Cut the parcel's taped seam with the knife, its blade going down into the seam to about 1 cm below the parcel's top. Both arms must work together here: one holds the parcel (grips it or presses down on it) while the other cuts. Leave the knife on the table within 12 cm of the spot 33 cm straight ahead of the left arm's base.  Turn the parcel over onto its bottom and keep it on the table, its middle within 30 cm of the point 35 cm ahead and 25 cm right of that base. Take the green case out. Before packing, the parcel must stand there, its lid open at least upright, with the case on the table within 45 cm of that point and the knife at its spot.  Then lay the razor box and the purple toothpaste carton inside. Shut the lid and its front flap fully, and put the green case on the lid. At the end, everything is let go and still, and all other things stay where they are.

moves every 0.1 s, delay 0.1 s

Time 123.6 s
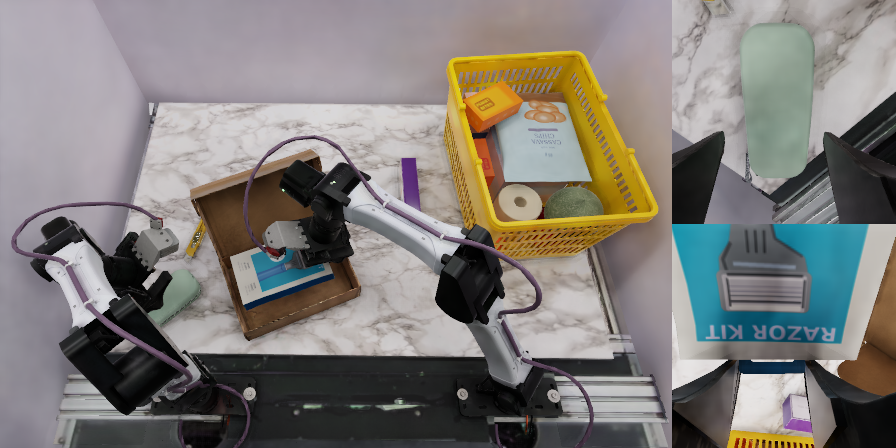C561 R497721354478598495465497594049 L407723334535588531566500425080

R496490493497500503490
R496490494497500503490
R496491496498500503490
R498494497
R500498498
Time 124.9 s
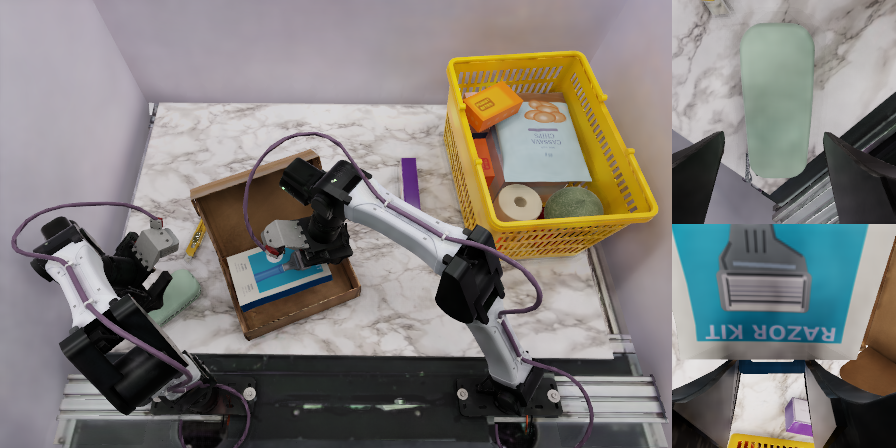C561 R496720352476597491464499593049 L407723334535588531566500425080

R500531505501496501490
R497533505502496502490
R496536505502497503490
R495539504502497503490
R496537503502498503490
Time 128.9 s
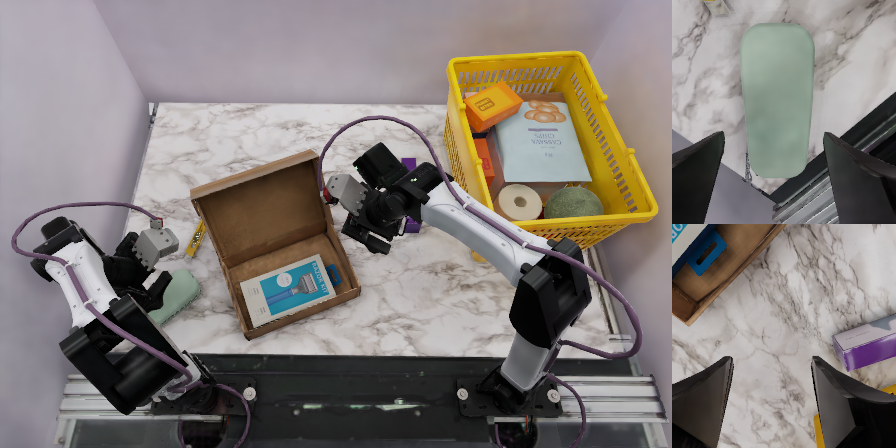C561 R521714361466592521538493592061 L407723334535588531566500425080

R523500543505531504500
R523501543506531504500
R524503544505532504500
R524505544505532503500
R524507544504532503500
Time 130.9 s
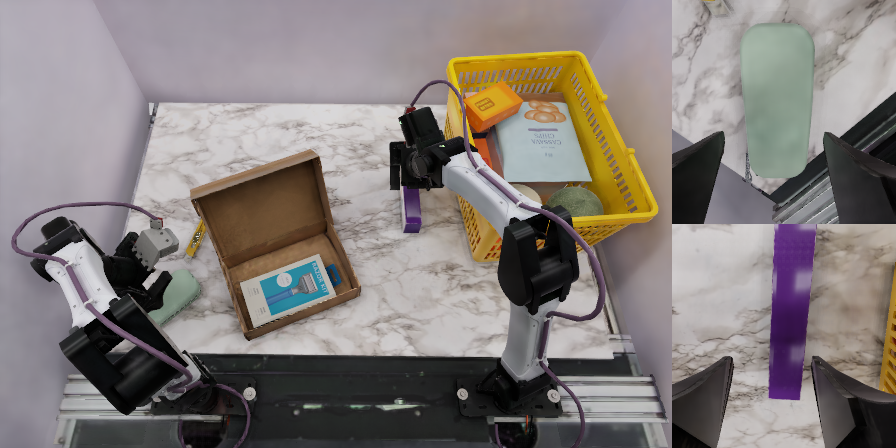C561 R543722397495584554600503503061 L407723334535588531566500425080

R511512519504506497500
R511514518504506497500
R512517517503505496500
R513518514502505496500
R514518512501505495500
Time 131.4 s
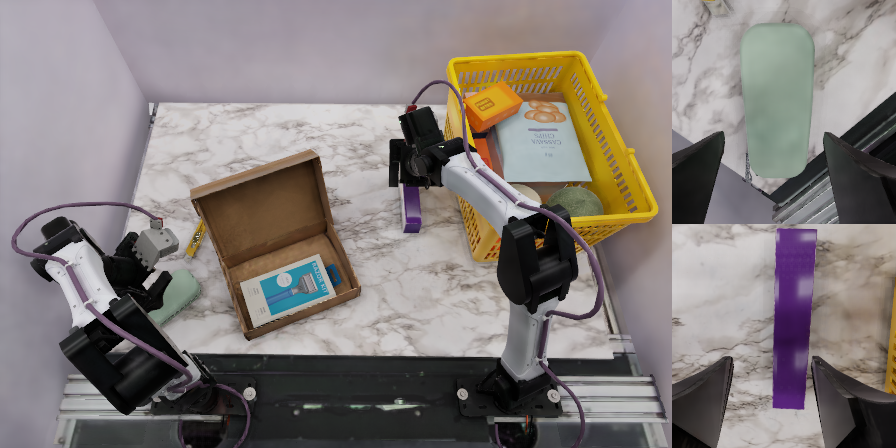C561 R543722400495582557600505502061 L407723334535588531566500425080

R514517511500505495500
R514515511500505495500
R514515511500505495500
R514514511500505495500
R512512510501504496500
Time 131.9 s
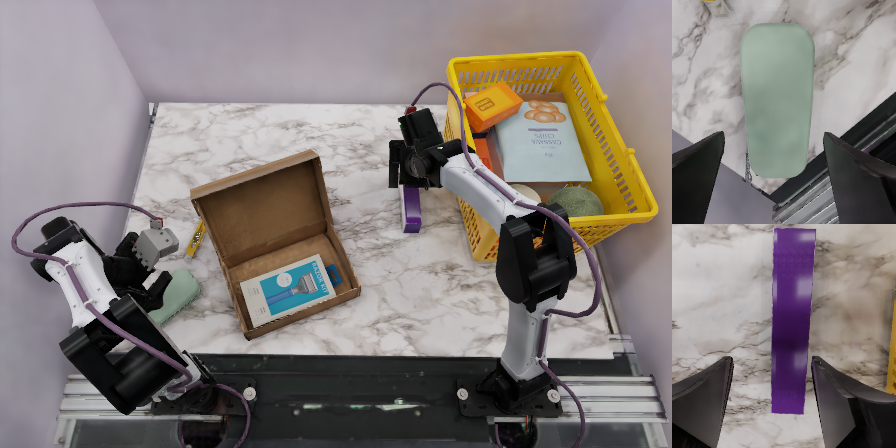C561 R543724400497582557600504501061 L407723334535588531566500425080

R508505508501503497500
R503497506502501499500
R500495503
R498496502
R498496502
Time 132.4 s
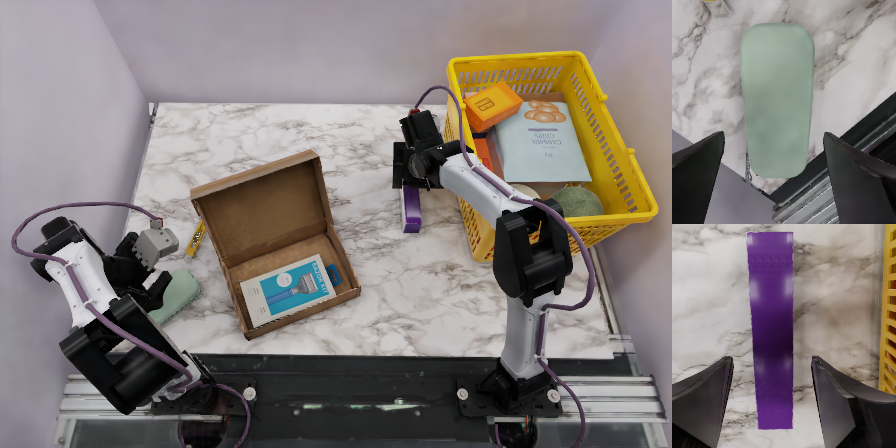C561 R547728402502583556600500497061 L407723334535588531566500425080

R498496501
R499496501
R498497501
R499498500
hold
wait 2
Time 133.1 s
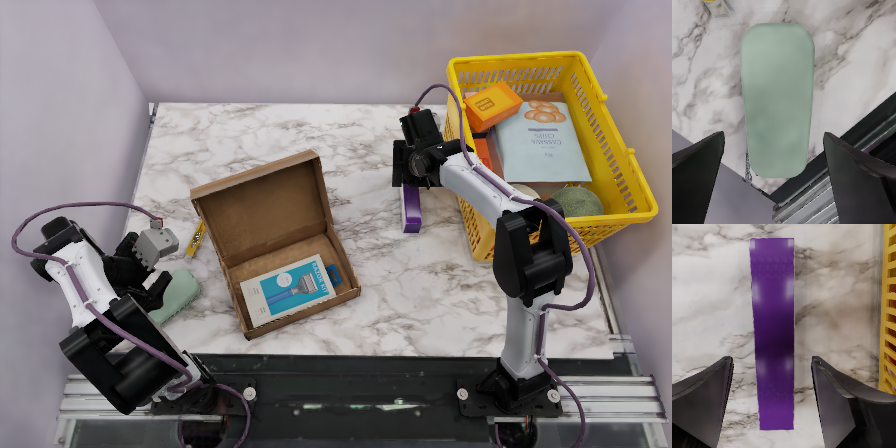C561 R546727403501582557600501497061 L407723334535588531566500425080

R500507499
R500514499
R500521499
R501528497
R502533494
R502534494
R501531495
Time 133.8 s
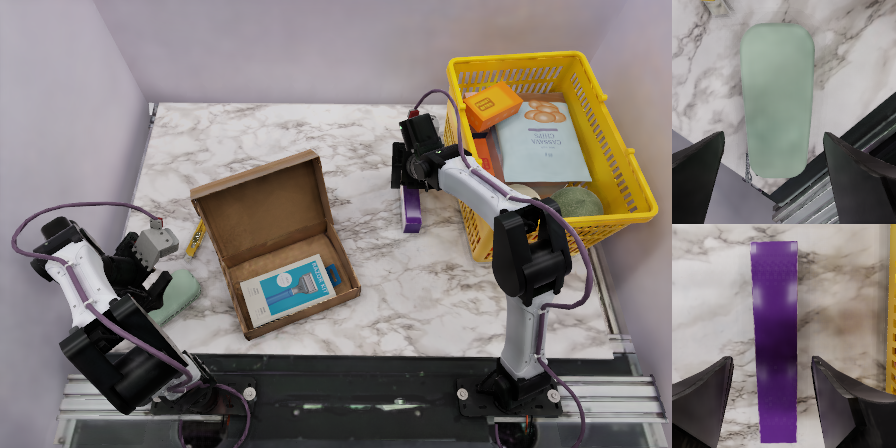C561 R546730403501581559600501497061 L407723334535588531566500425080

R501529495
R501523495
R502519494
R502516494498499499463
R502515493498499499463
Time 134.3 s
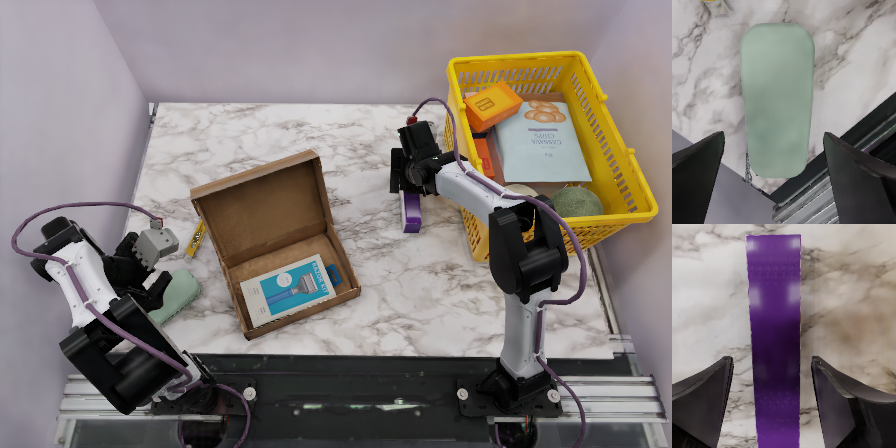C561 R546735404500580559600502497056 L407723334535588531566500425080

R503515492497499499473
R503515492497499499488
R502515492497499499488
R502515492497499499489
R502502492496499499490
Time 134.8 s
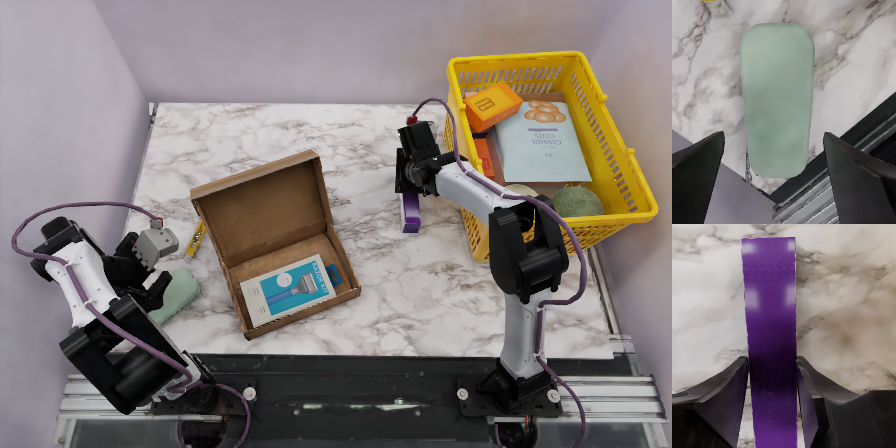C561 R546735404500580560600502497037 L407723334535588531566500425080

R503490492496500499490
R502478492496500499490
R502466492496499499490
R498453481498491499490
R493444471500483500490
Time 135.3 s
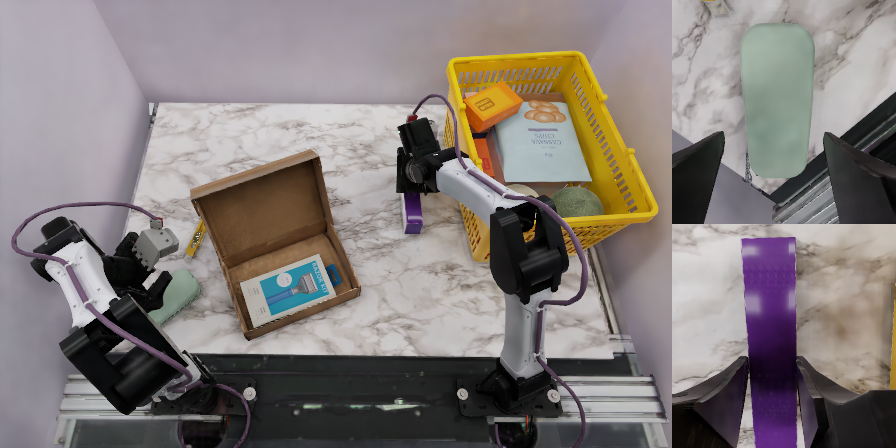C561 R546732403502582557600500497037 L407723334535588531566500425080

R490442458500476500490
R488443452501472501490
R484455448499470500490
R482468446498469499490
R485482457497475499490
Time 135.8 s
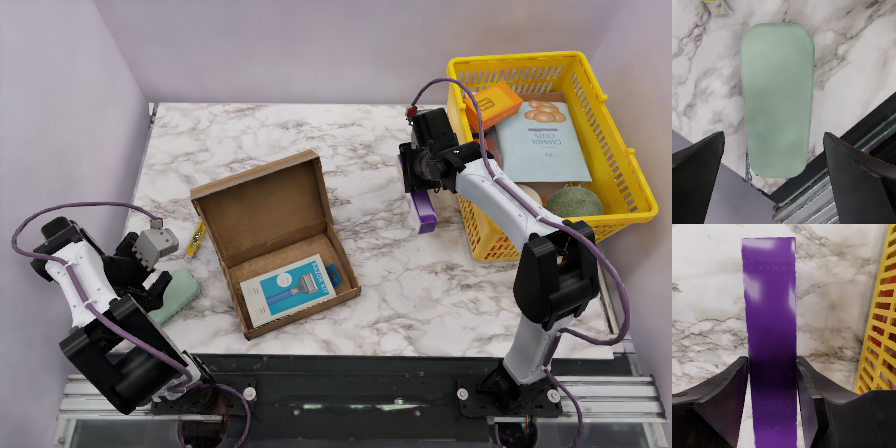C561 R545714392488581558598500520037 L407723334535588531566500425080

R486484456497475499490
R485481456498474499490
R487482463499478500490
R484478458500476501490
R484478456500474501490
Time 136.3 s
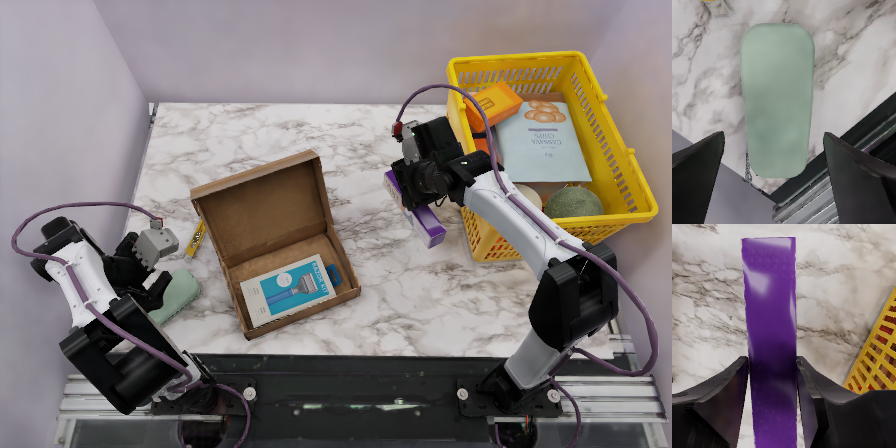C561 R541708380476583551589498545037 L407723334535588531566500425080

R487484462499479500490
R485483459499476500490
R483483457499474501490
R480483452499470500490
R476481448499468501490
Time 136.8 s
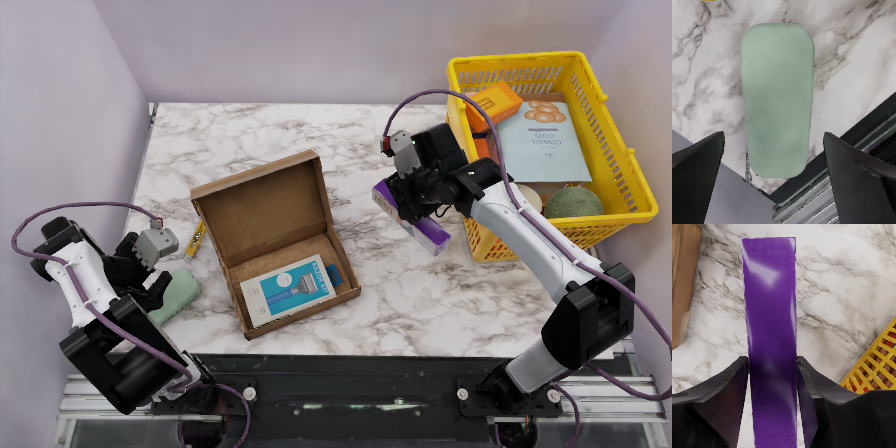C561 R536703369465583544576497565037 L407723334535588531566500425080

R472483449499467501490
R470485452499467501490
R464489459500468501490
R459489466501468502490
R452489475502469503490
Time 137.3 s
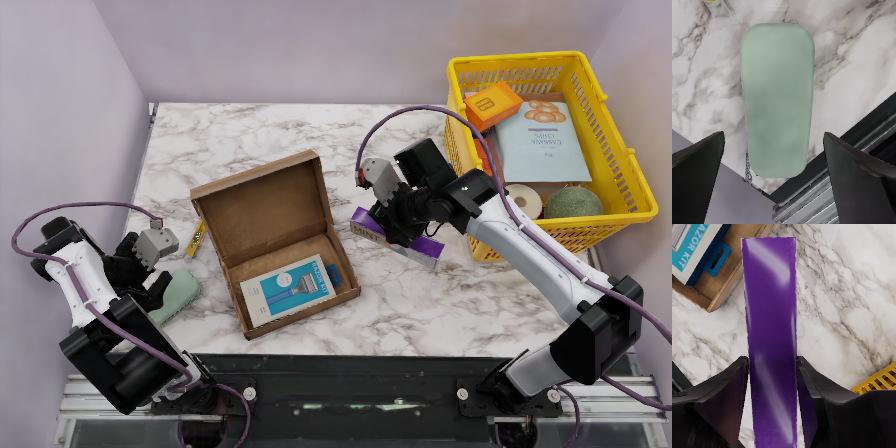C561 R526700355454584529549497587037 L407723334535588531566500425080

R448493482502469503490
R458498486501476502490
R459502487501477502490
R457501487501477503490
R458497490502478504490
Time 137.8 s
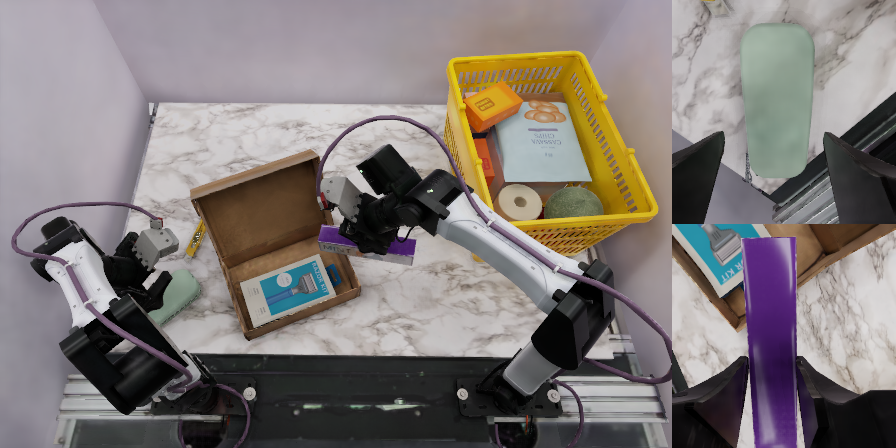C561 R511701351448584517522494597037 L407723334535588531566500425080

R453498490502477504490
R452500490502476504490
R454498491502478504490
R453501490502477504490
R456502489502477504490
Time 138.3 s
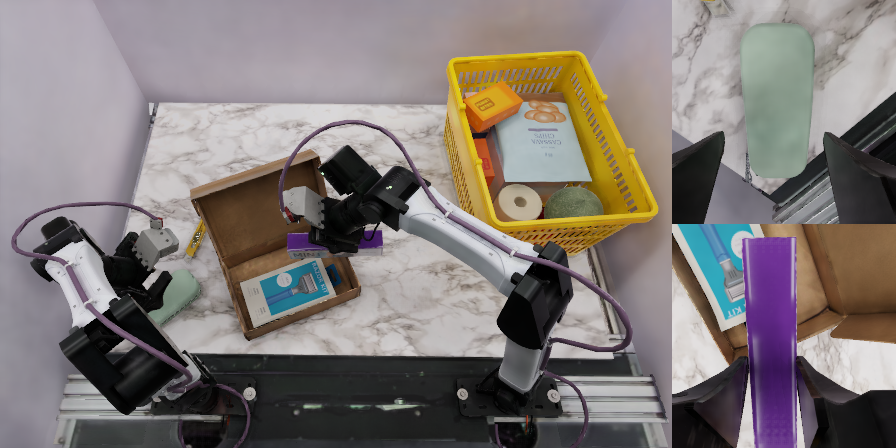C561 R495704352445583508499490600037 L407723334535588531566500425080

R458502489502478504490
R469499488500482503490
R474498488500484503490
R478497488499486503490
R478496489500487504490
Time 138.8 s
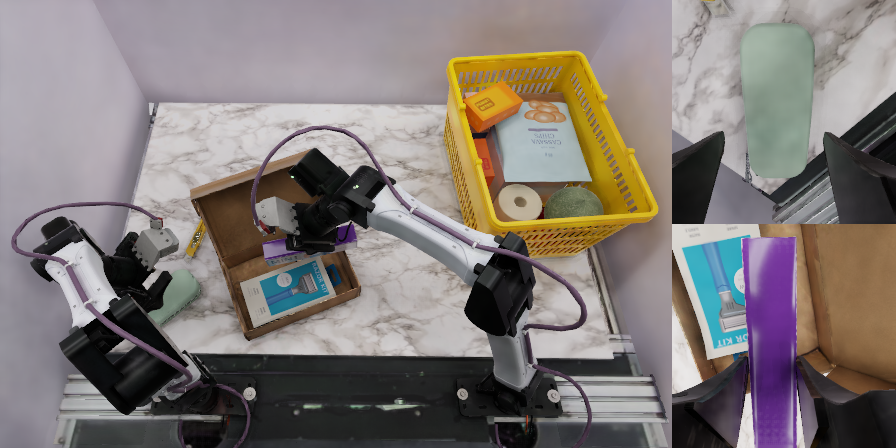C561 R484708353444583501481487597036 L407723334535588531566500425080

R479497488499487503490
R481498486498488503490
R482496487498489503490
R484496486498490503490
R485495486498491503490
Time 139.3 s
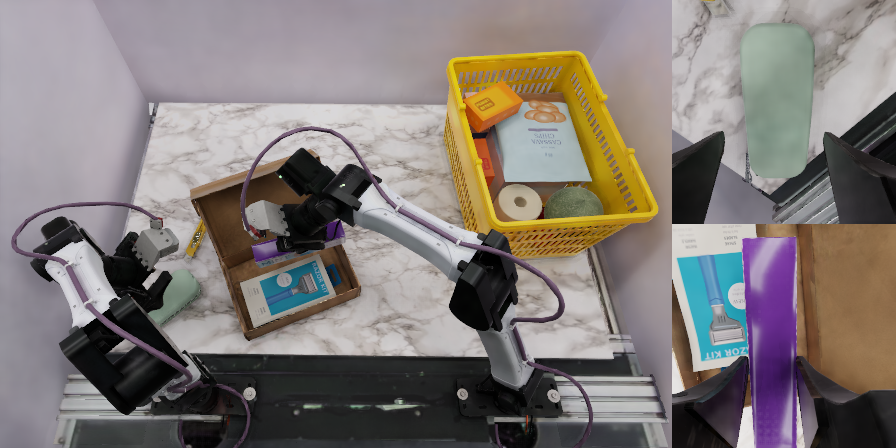C561 R478709353443582498473484595036 L407723334535588531566500425080

R485495486498491503490
R487495486498491503490
R489494486497492503490
R492494486497494503490
R493493486497495503490
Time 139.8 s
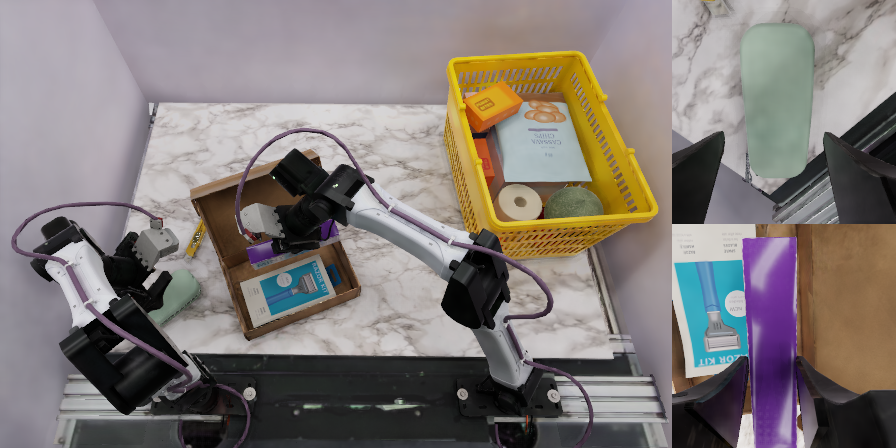C561 R476710354443582496469483594036 L407723334535588531566500425080

R494493486497495503490
R493493486497495503490
R494493488497495502490
R496493491498497502490
R498495496
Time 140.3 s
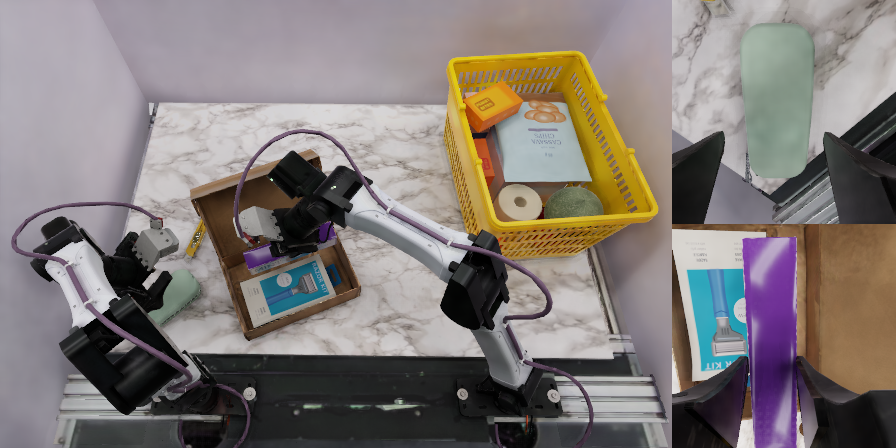C561 R474709351442581492466484593036 L407723334535588531566500425080

hold
R502502500
R502502501
R502502501
R502502501
R502502501
R502502501
R502502501
R502501501
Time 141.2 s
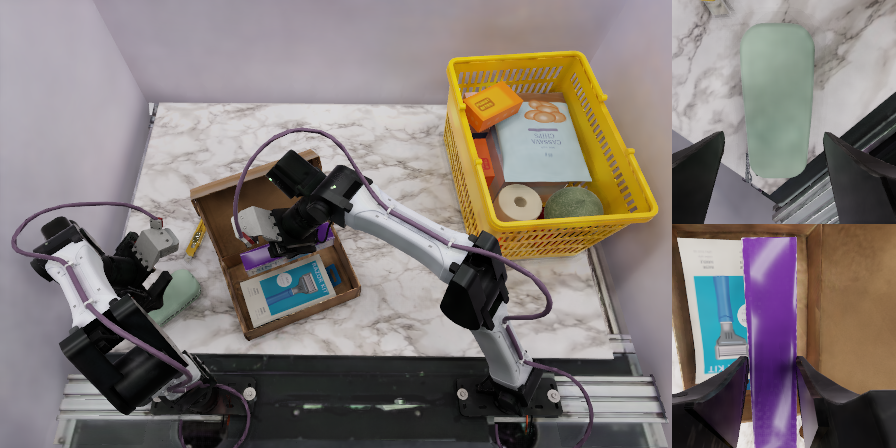C561 R473708350441580491465485592036 L407723334535588531566500425080

hold
R501499502
R501499502
R501499502
R500498502
R500498502
R500498502
R500498502
R497508508
R494518515
R491528520
R489537524
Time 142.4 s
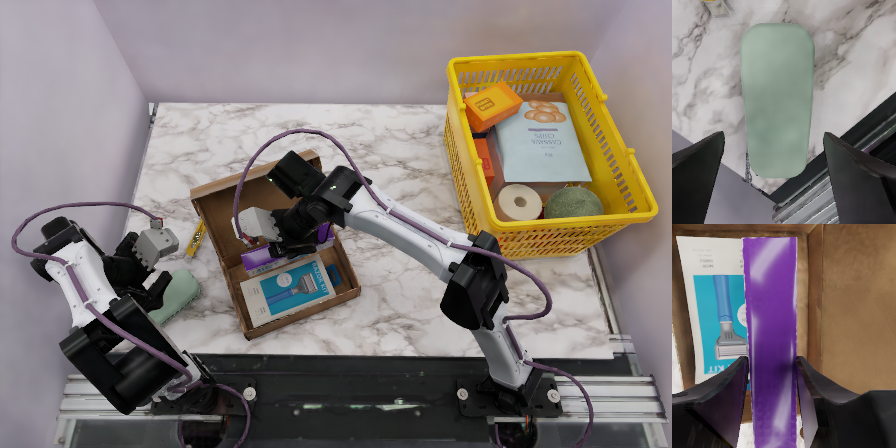C561 R473710351441580491465485592036 L407723334535588531566500425080

R489540521
R489536516
R489527512
R490523510
R490522510
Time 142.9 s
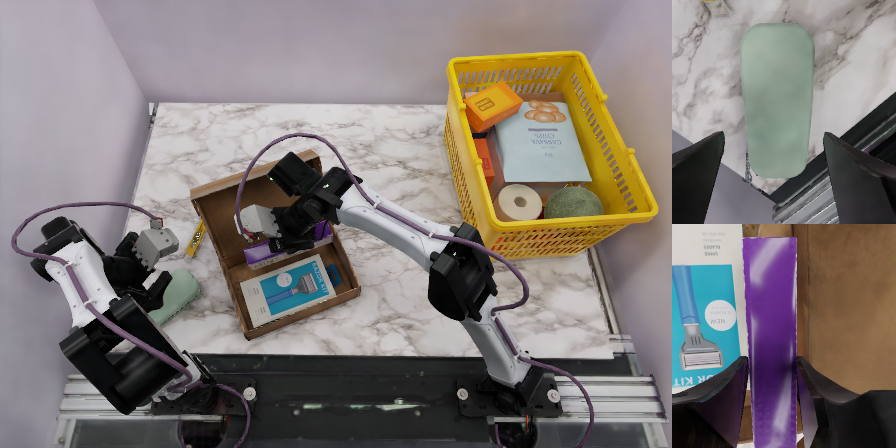C561 R472720358442581493467484593036 L407723334535588531566500425080

R491521511
R492521508
R492516507
R494512505
R493512503500498503490
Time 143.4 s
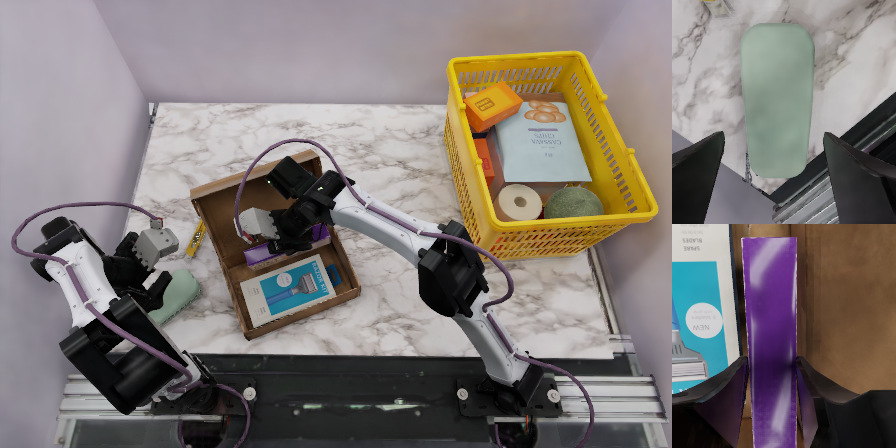C561 R471727360443582492466486593036 L407723334535588531566500425080

R493518501500498502490
R495526499
R496527499
R496527499
R496521500
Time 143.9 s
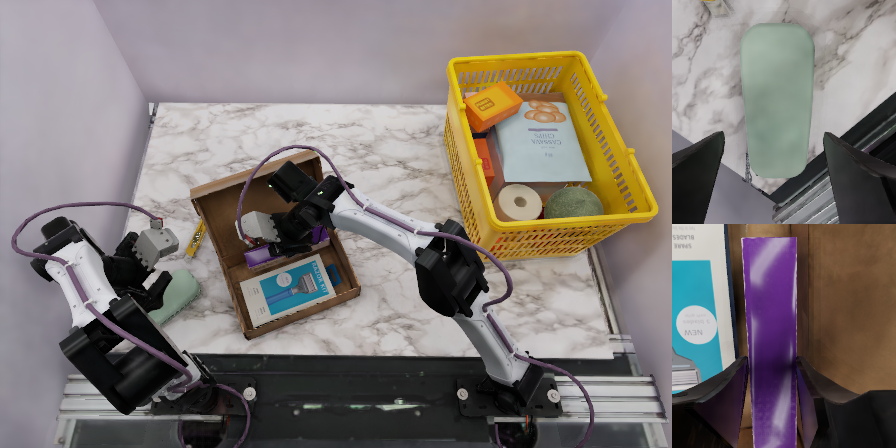C561 R470731361442581492466485593036 L407723334535588531566500425080

R496518500
R496514501499499501514
R497513500499499501512
R498512500499499500510
R499513498
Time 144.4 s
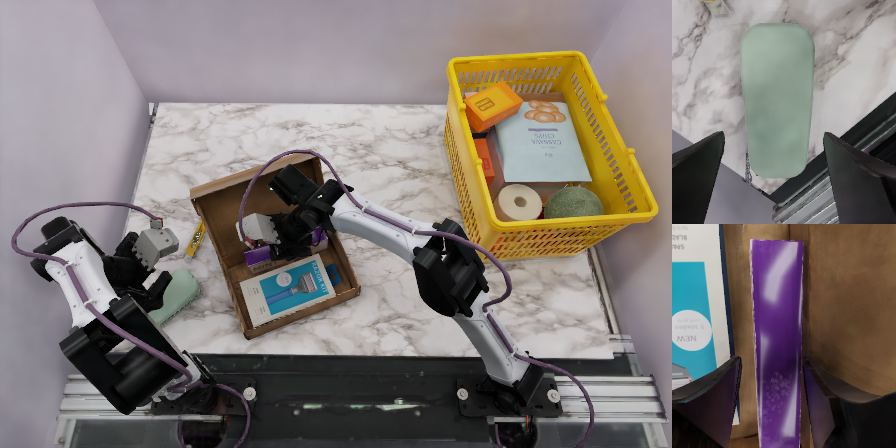C561 R470733361441580493466483593048 L407723334535588531566500425080

R499513498
R499512498
R501502496
R502492493
R504481491
R505472489
R509456482506500499500
R511440476514501500500
R512425478523503501500
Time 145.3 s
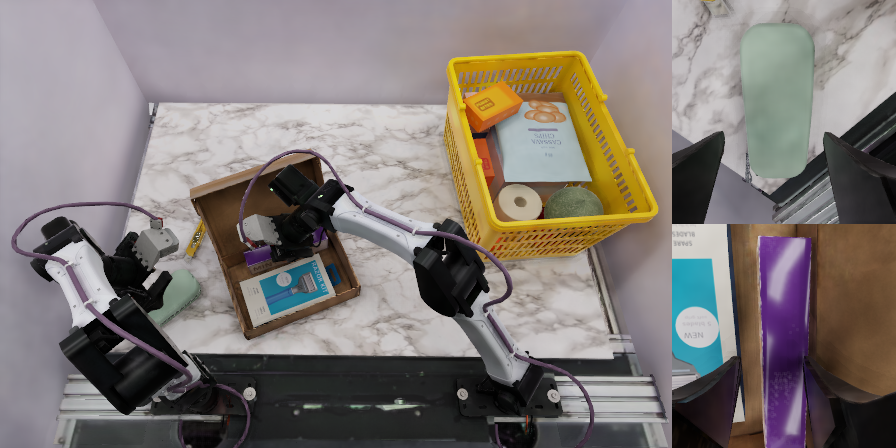C561 R471732359442581492465484592048 L407723334535588531566500425080

R509419484528504502500
R505422498531506504500
R508434508531509503500
R512444513531510501507
R512445515531510502507
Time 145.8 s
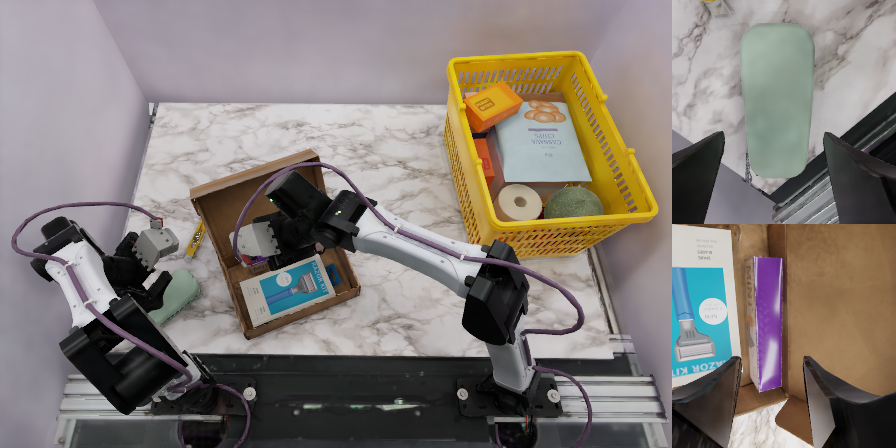C561 R472706353439577517468456584048 L407723334535588531566500425080

R509442517532509503507
R507439520532509505500
R503442530533509506500
R500447539533510506500
R498462541528509505500
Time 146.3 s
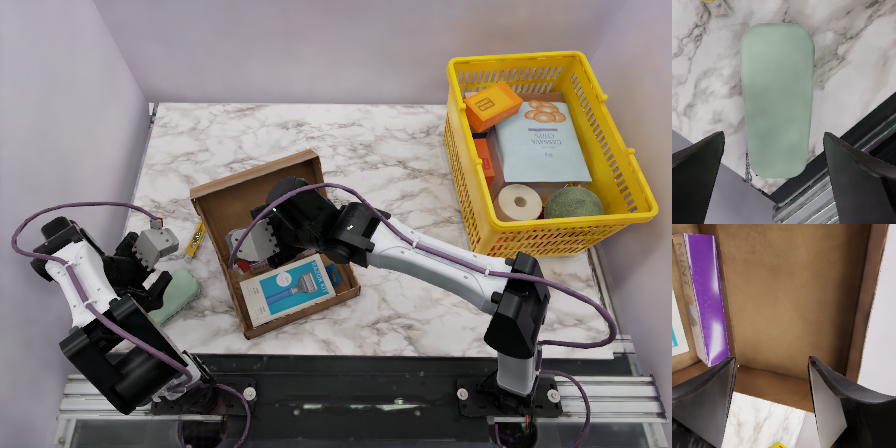C561 R473691359439565544474430567056 L407723334535588531566500425080

R497472538522508504500
R498484534516507503500
R498494529512506501500
R500499526509506500500
R500498521507506500500
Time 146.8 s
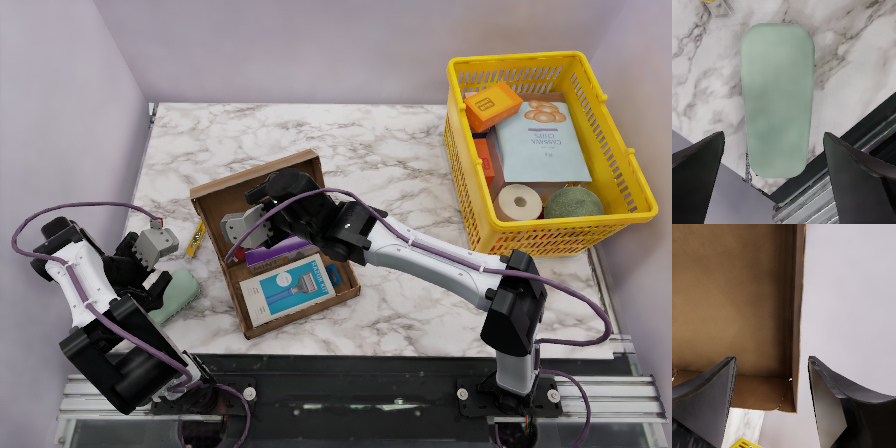C561 R471685369438552559479417552056 L407723334535588531566500425080

R500496517507505501500
R500494516506505501500
R500493517506505502500
R501494517506506501500
R501494515505506501500
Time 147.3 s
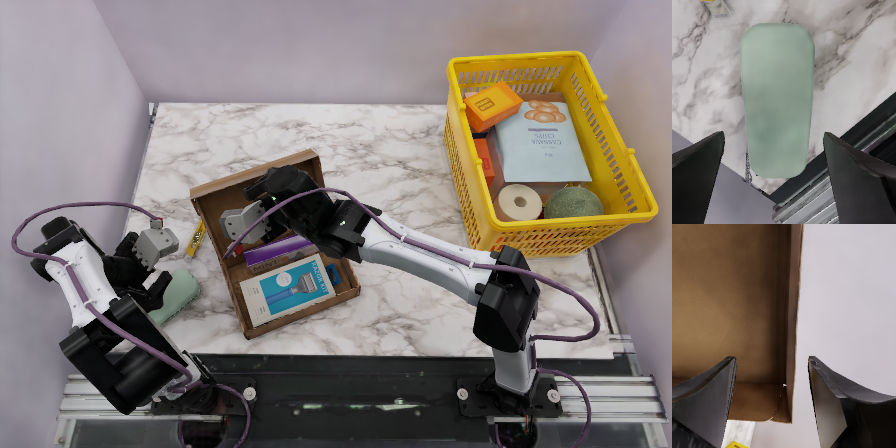C561 R470686373438550561479415548056 L407723334535588531566500425080

R502492512505505501500
R502489509504505502500
R502487508504505502500
R503487508504505502500
R503488508504505502500
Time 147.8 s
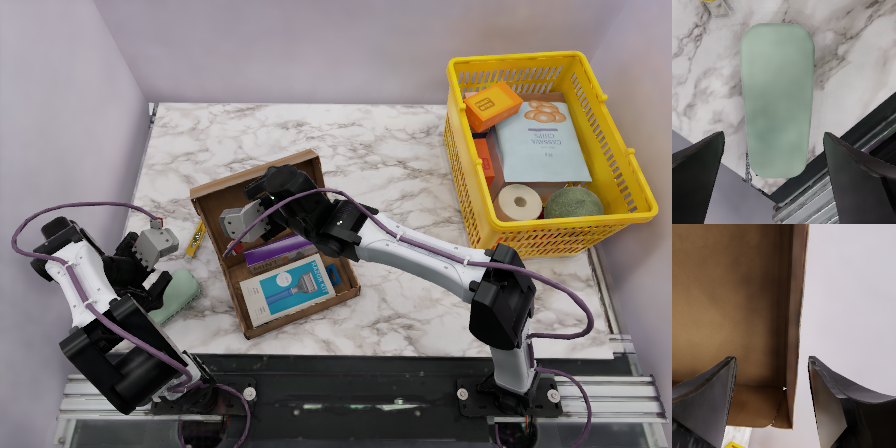C561 R469687375439549562479414547056 L407723334535588531566500425080

R502488507503504502500
R501490505502503502500
R501493503
hold
hold
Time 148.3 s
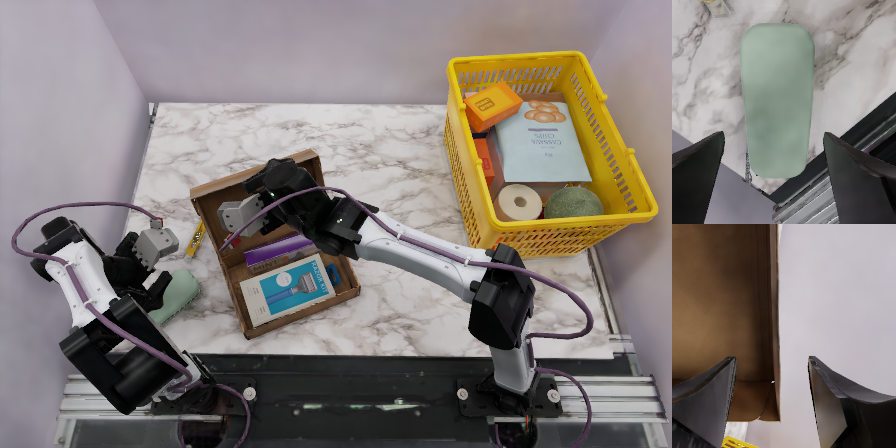C561 R470684377441546566482412545056 L407723334535588531566500425080

R500502499
R500502499
R500502499
R500502499
R500502499
R500502499
R500502499
R500502499
R500502499
R500502499
R500502499
R500502499
R500502499
R500502499
R500502499
R497504506500500500500
R495506513501501500500
R493508518501501500492
R491507520502500501492
R490501517502499502490
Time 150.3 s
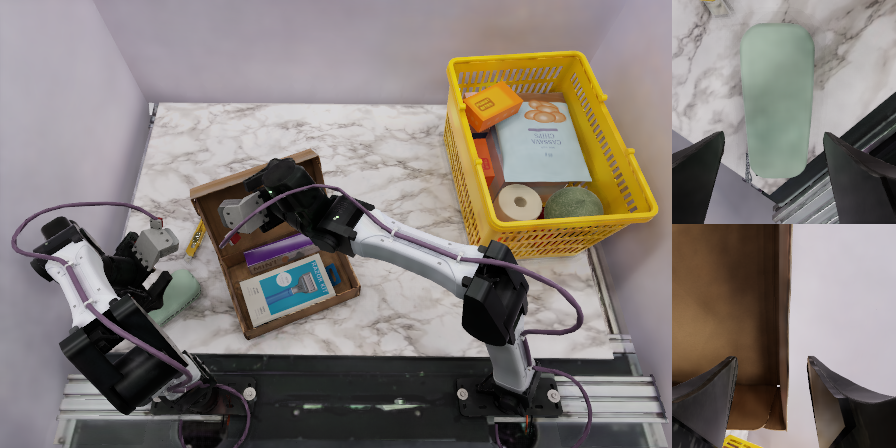C561 R470688380443548567481413546051 L407723334535588531566500425080

R490495514503499503500
R490489509503498504500
R492488505504498503500
R493488503503498503460
R494488502503498502460
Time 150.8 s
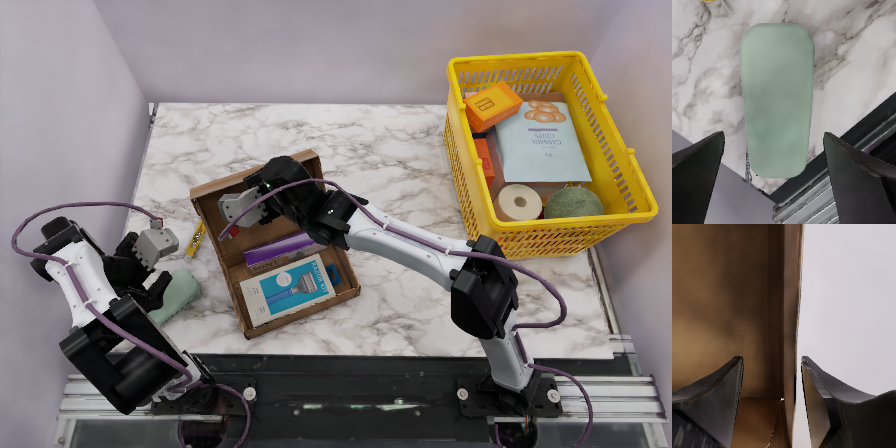C561 R469691384444548567482414547039 L407723334535588531566500425080

R494488502503498502467
R495496500
R496496501
R497496500
R498496500
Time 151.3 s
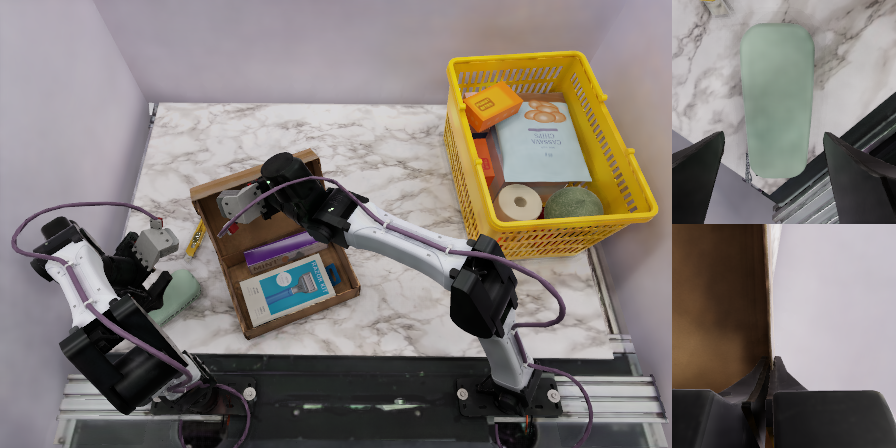C561 R468689385443546568483413545002 L407723334535588531566500425080

R503490486
R509485473502499501498
R514481461
R514482462
R516485458501500501498
